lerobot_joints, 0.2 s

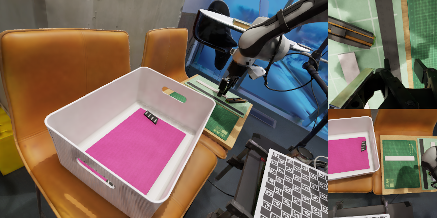R joints -31 46 -3 -97 6 144 -30, 554 -364 70, 1 3 -100, 15 99 4, 43. Camera 455 442 440, 33 -73 -60, -77 -57 27
{"j1.pos": -30.8, "j2.pos": 45.9, "j3.pos": -3.4, "j4.pos": -97.5, "j5.pos": 6.2, "j6.pos": 143.6, "j7.pos": -30.3, "grip.pos": 51}

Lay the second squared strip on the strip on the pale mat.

{"j1.pos": -25.1, "j2.pos": 43.2, "j3.pos": -7.0, "j4.pos": -100.9, "j5.pos": 8.3, "j6.pos": 143.9, "j7.pos": -14.9, "grip.pos": 64}
